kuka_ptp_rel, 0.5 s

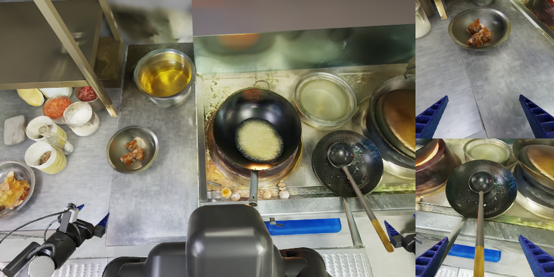R joints 46 -52 -61 -75 58 -73 12, 151 -655 228, 81 8 -57, 15 -99 8, 102. L joints 53 42 44 -124 109 49 145, 235 424 176, 75 -29 -59, -35 -94 2, 103. Camera 48 11 1186, 42 -1 -91, -4 -100 0

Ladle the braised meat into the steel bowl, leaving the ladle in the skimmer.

END
